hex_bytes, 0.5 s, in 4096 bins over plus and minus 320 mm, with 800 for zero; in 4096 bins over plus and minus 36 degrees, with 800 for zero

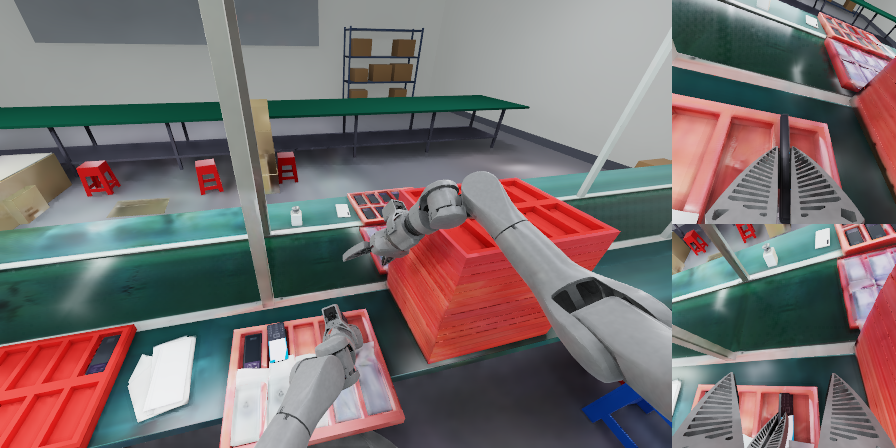R 93 541 618, -38 82 43, 93 31 21, 120. L 39 755 531, 9 70 70, 93 -31 19, 13. Base. Camera 806, 1 55 83, 100 -1 0

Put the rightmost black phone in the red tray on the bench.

8008008008008008000088F07F26D984B840826FFF800800800
